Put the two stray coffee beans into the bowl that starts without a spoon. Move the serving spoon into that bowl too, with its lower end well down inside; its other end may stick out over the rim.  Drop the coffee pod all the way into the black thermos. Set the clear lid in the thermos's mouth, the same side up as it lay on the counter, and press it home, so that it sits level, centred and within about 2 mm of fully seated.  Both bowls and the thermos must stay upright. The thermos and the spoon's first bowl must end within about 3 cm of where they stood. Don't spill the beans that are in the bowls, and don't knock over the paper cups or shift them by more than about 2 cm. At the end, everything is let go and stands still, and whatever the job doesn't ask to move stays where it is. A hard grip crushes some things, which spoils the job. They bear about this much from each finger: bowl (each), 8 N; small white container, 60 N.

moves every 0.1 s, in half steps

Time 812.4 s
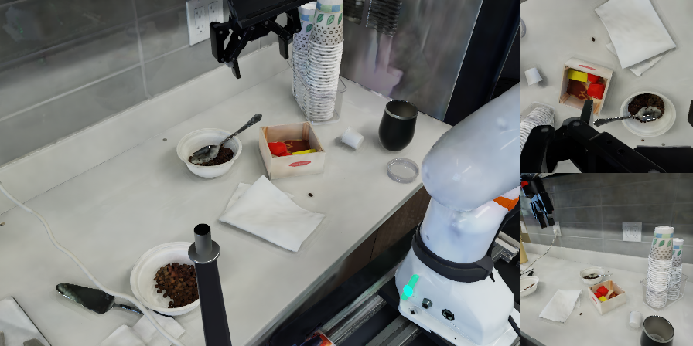C540 R507602433513598515411519458084e601527359

R516522505512492511477
R534544508522482522477
R569582530523476518480
R605608550518472511489
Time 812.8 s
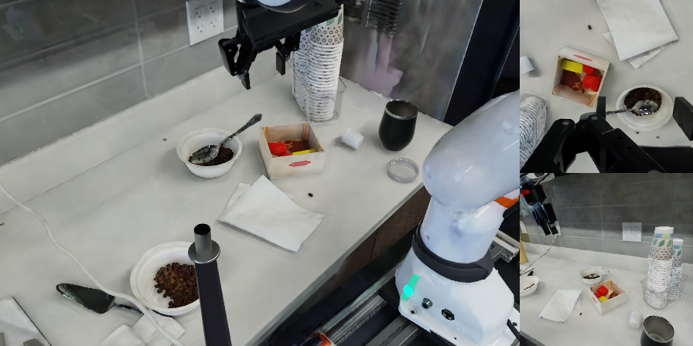C540 R510610436506597522413516453062e605529356

R620624576511472503500
R619632594503472497500
R610632605496474493500
R603630614490476489500
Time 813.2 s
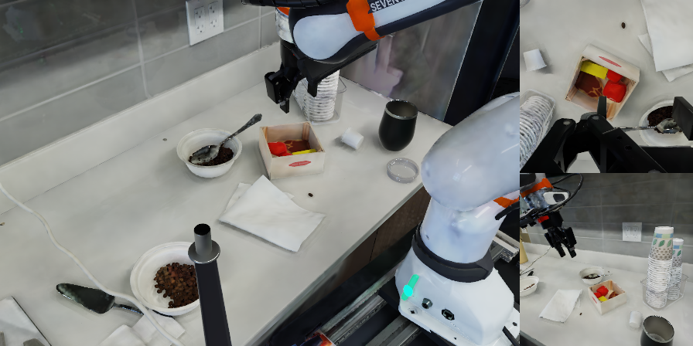C540 R528629449505597524420518443061e608530356

R599626621487476485500
R595624629484476484500
R597620635483478487500
R601616640482480489500
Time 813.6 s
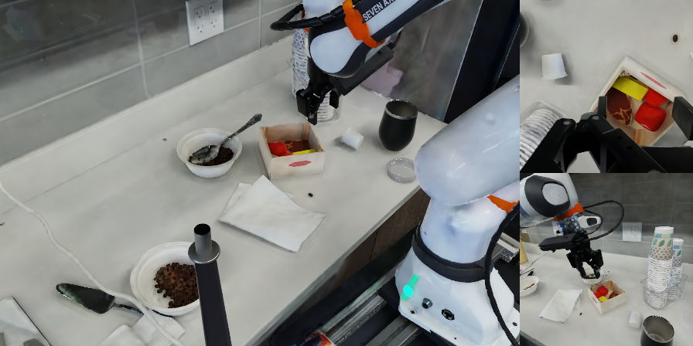C540 R543647465509598518428519433061e597524370

R605604647482482491500
R607598654483482493500
R603590647485484494500
R596588639487486494500
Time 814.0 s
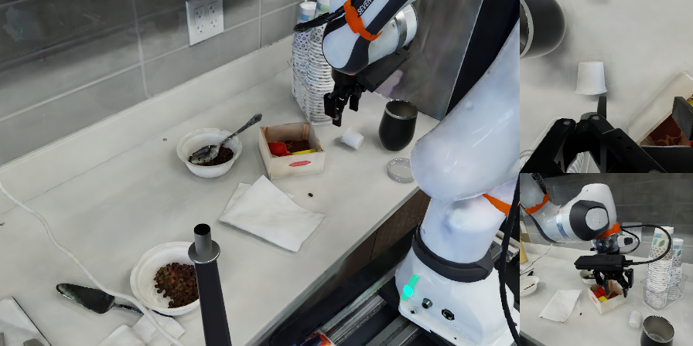C540 R560661484510599511434515426061e588523392

R568578604490488495500
R542568577491490497500
R517544547493492498500
R504522530497494499500
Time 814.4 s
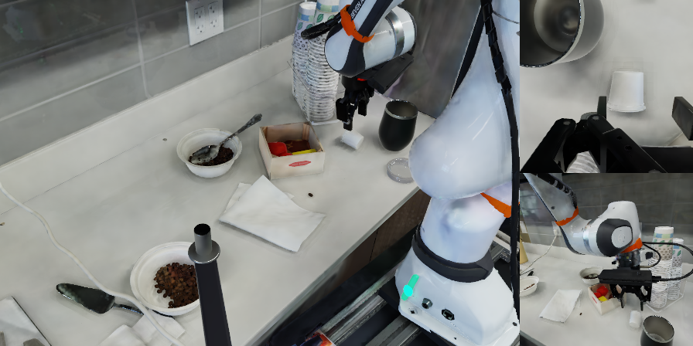C540 R567671493513599506438513423061e582526407

R501506523
R499496517
R501494515
R500494513
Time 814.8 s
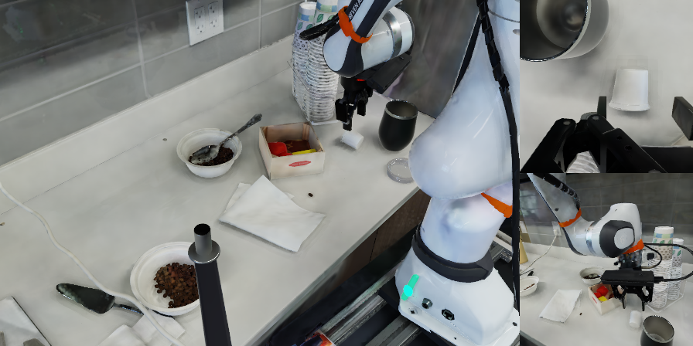C540 R567671495513599506439513422061e581527409

R501496510
R502498506
hold
hold
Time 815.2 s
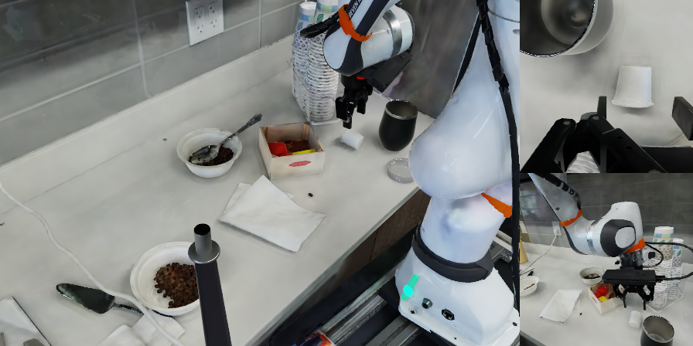C540 R567671496512599507439513422061e581527409

hold
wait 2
R504526499495502504500
R508550498491504505500
R510572499491504505500
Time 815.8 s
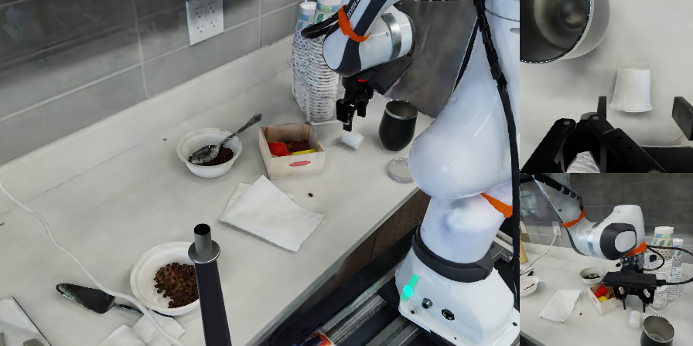C540 R567674495510599505438510423061e580528411

R511584503494502502500
R506578504
R502566506
R497542505
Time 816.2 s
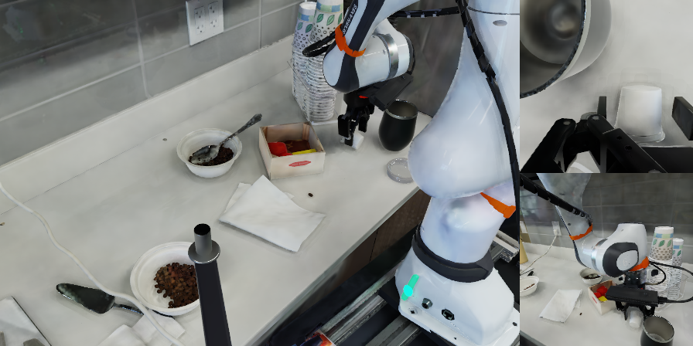C540 R570685495510599503437509423061e577532419

R496520506
R493506504
R492498502
R492496501
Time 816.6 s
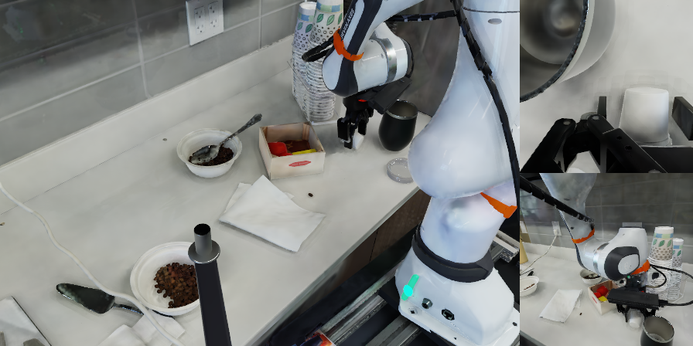C540 R570687496510599503437509423061e576533422

R493498498
R495498497
R497498497
hold
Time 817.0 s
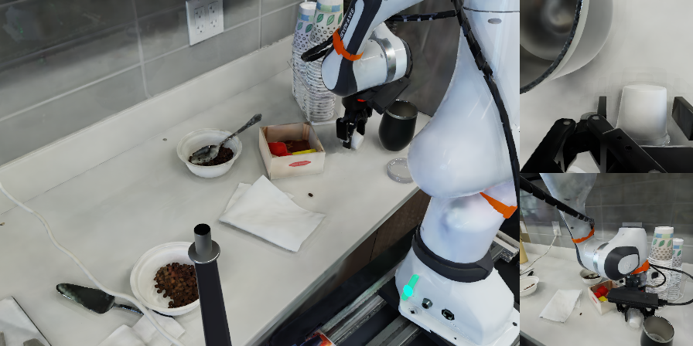C540 R569687496510599503437508423061e577533422

hold
hold
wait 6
R499498498500502500460
R499498498500502500460
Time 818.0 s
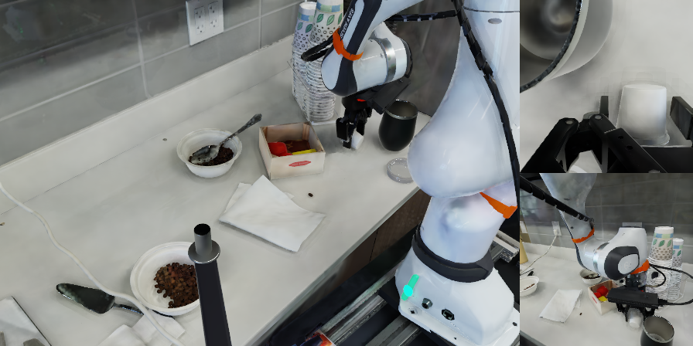C540 R569686496510599503437508423053e577533422

R501498497500502500460
R501498497500500500460
R501500497500500500462
R501500496500500500465
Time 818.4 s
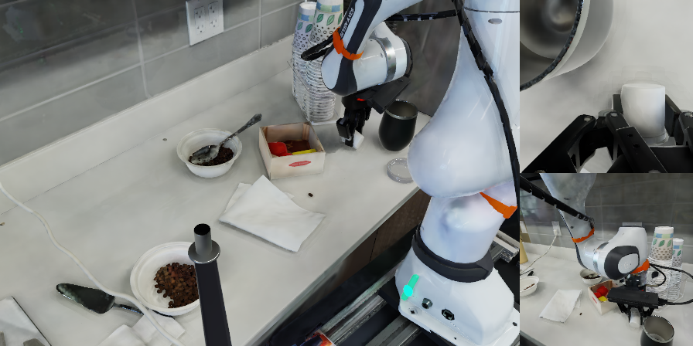C540 R569686496510599503437508423036e577533422

R501502496499500498464
R501502496499500498464
hold
hold
hold
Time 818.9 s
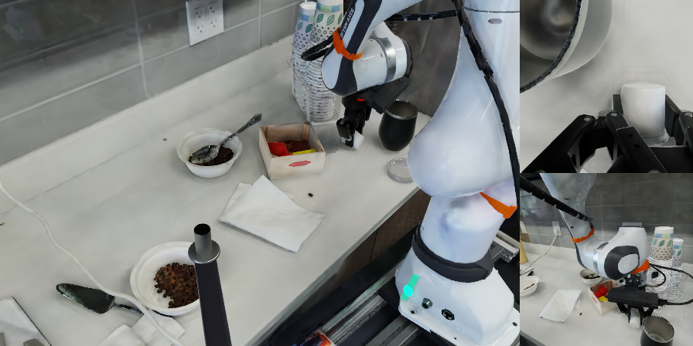C540 R569686496510599503437508423036e577533422

hold
hold
hold
R500478500
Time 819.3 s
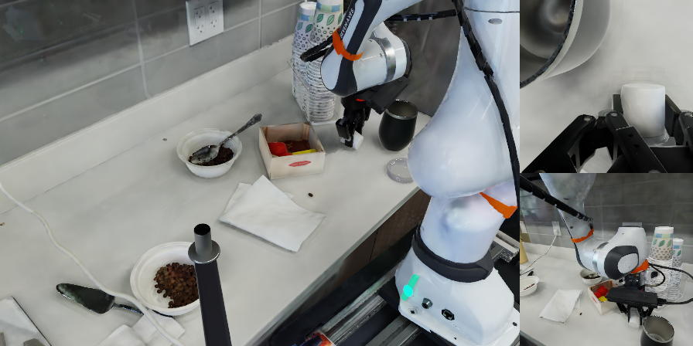C540 R568686495510599503437509423036e577533421

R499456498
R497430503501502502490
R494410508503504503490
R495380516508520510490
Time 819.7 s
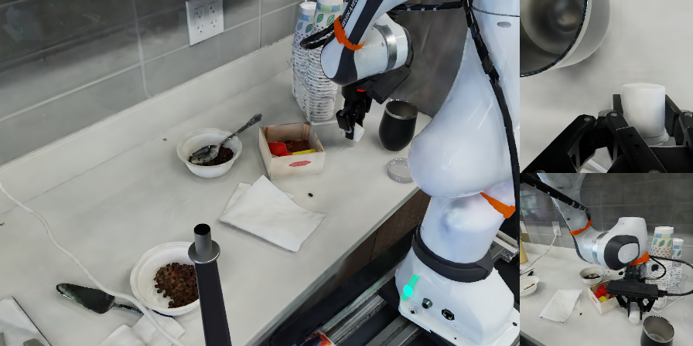C540 R568678496510599502436509424036e579530415

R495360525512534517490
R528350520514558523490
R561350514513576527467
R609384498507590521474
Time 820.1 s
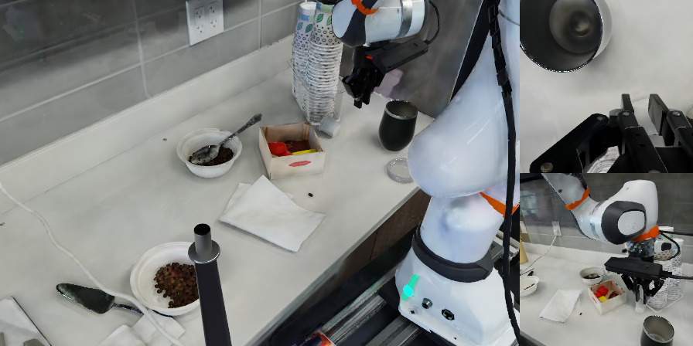C540 R573658499503600507416506446017e586525401

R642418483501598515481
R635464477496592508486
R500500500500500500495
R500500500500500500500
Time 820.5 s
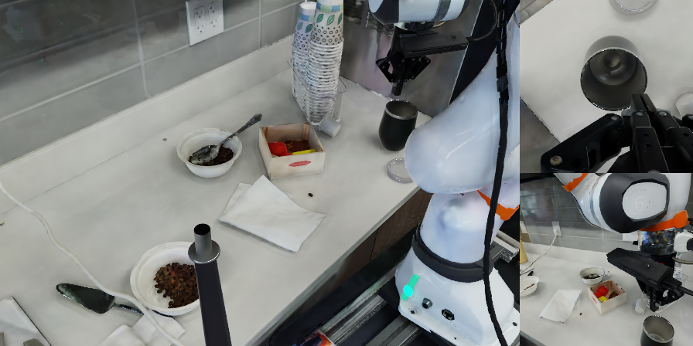C540 R588651496501600505403503475000e592523392

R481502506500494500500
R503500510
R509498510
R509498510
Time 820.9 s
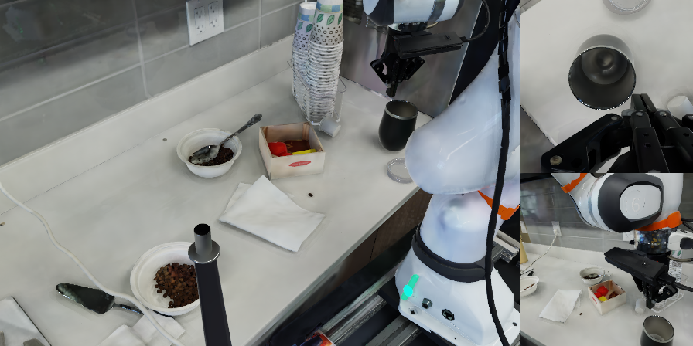C540 R586651496501600505404503474000e592523392

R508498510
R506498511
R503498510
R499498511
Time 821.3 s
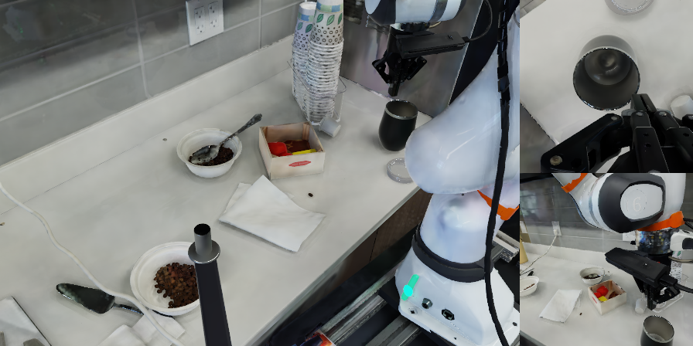C540 R587651496501600505403503475000e592523392

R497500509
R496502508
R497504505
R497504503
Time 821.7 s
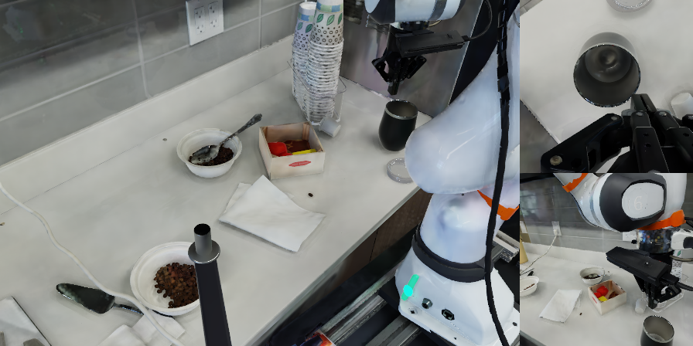C540 R587650497501600505403503475000e592523393

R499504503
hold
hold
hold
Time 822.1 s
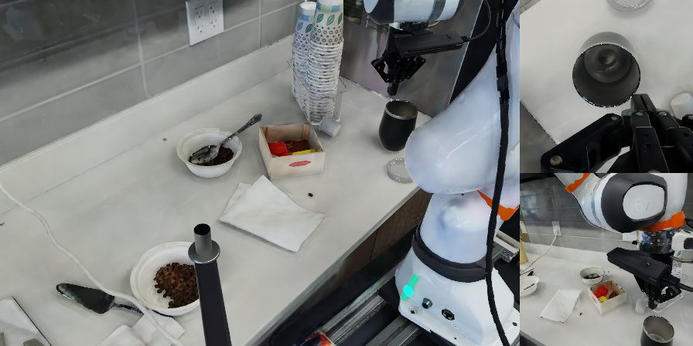C540 R587651497501600505403502474000e591523394

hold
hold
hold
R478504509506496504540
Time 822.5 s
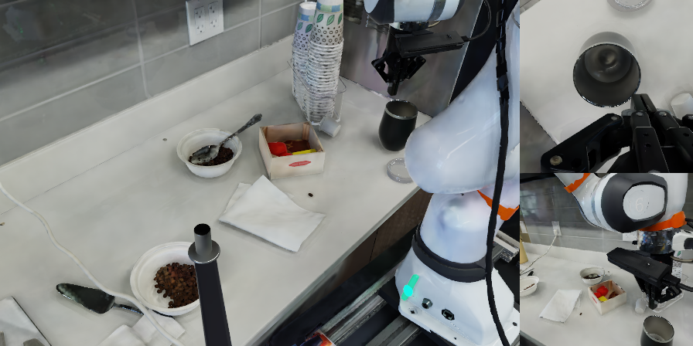C540 R587651498501600505403502474002e591523394

R458508520507492508540
R433518533514474517540
R414530539518460522540
R406560539521448518540
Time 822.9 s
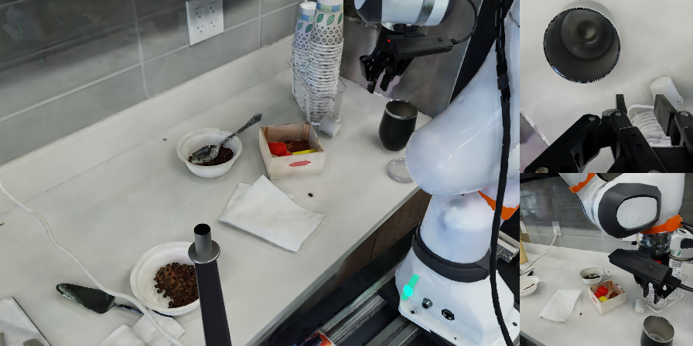C540 R577652503490599512408496461034e589524397

R404588534523440513531
R415602524523450507522
R425604516523460505513
R451586512520472502500
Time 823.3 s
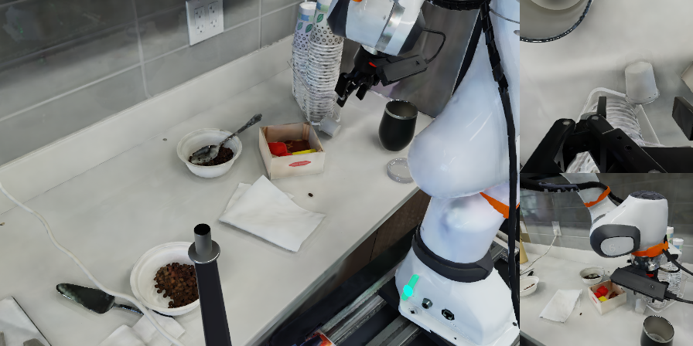C540 R563665506479596520420495440061e582527408

R470566512517480501500
R490536514510488499500
R499514515508494499500
R504500513
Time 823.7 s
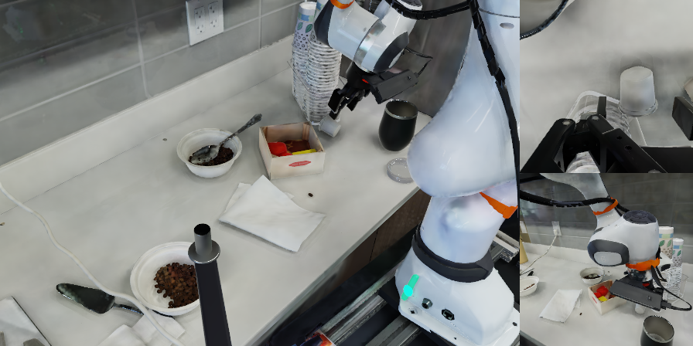C540 R560672507477595523424497435061e578530415

R503494510
R502494506
R501496504
hold
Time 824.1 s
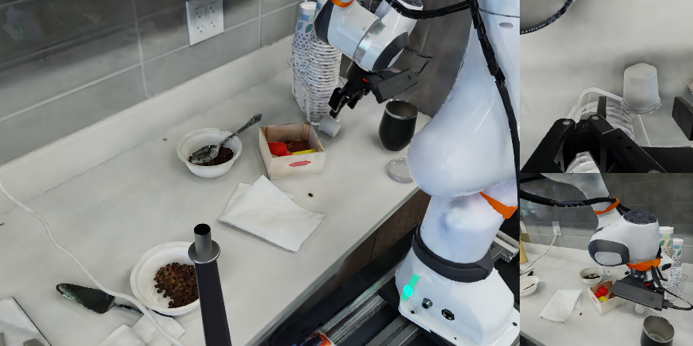C540 R560672508477594524425498434061e578530415

hold
hold
hold
R489522497498500501500
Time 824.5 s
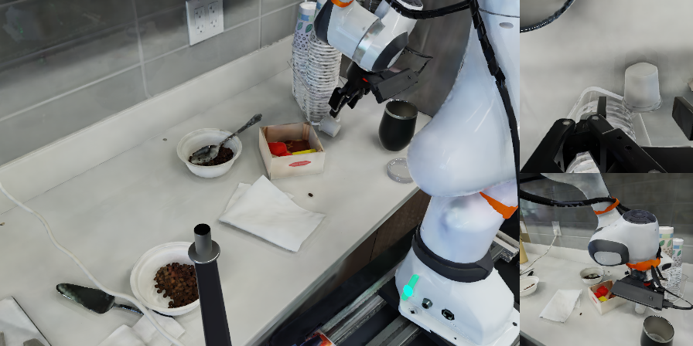C540 R560672508477594525425499434061e578530416

R479544499496500501500
R472564505
R474580517
R480576523
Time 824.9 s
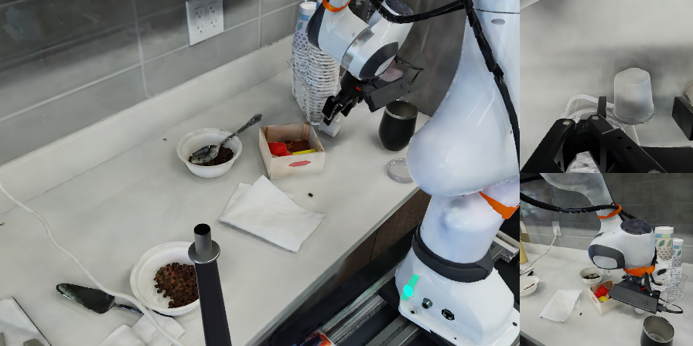C540 R556679507476594523425497434061e576533420

R485568526
R492546521
R495528518
R498512513
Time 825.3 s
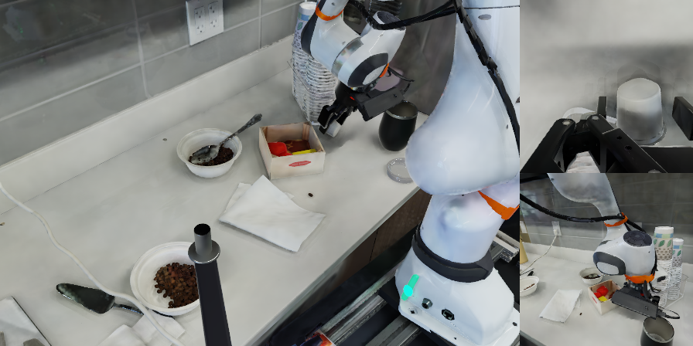C540 R555686509477595523425497434061e574537427

R499504511
R498502507
R499502504
R499504504
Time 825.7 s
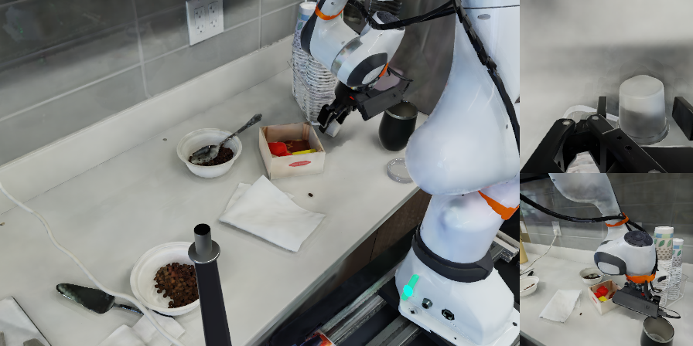C540 R554685510477594523425497434061e574537427

R501504502
hold
hold
hold
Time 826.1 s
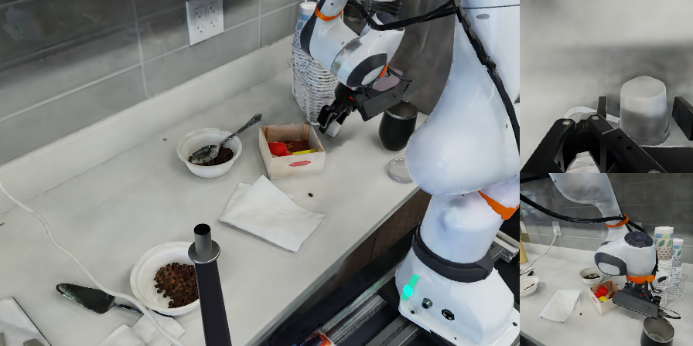C540 R555686510477595523425497434061e573538428

hold
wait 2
R500498500500500500460
R500498500500500500460
R500498500500500500460
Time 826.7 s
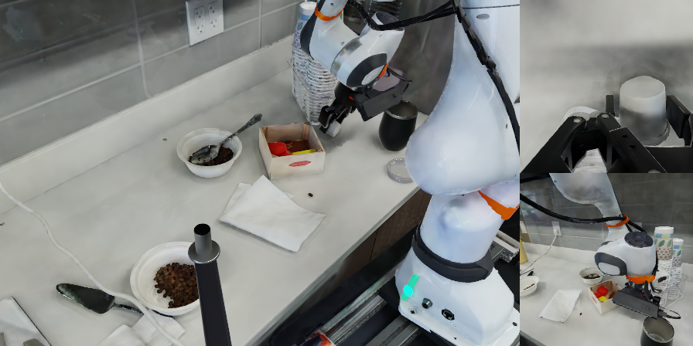C540 R555686510477595523425497434044e573538428

R500498500500500500460
R500498500500500500461
R499500498498500501465
R499500498498500501465
